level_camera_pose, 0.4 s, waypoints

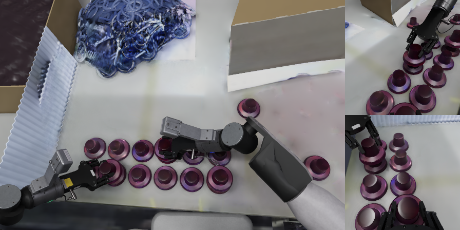R -100 778 247, -77 62 14, 19 1 98, 42. L -281 776 177, 65 62 44, 56 0 -83, 41. Camera 860, -9 91 41, 100 10 0
R475694312423562514519501598042 L430694294565562544556500417041

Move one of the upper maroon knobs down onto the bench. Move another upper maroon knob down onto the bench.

R475687312423562515519501598000 L430687294565562544556500417000
